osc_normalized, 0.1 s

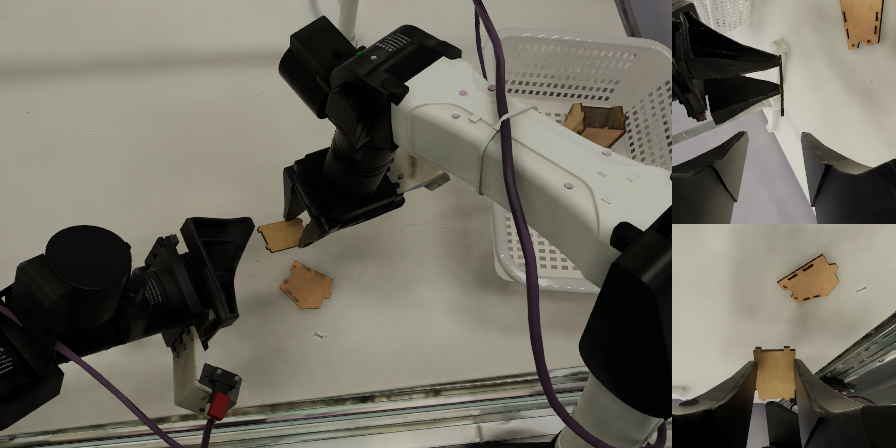R 261 -19 107, -7 12 -99, -90 -43 1, 32. L 226 52 140, 38 -80 -47, -20 42 -88, 44. Camera 21 5 719, 37 -9 -93, -2 -100 9

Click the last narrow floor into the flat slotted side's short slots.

[0.000, 0.000, 0.000, 0.000, 0.000, 0.000, 0.52, 0.016, -0.029, -0.022, -0.006, 0.002, 0.003, -0.02]
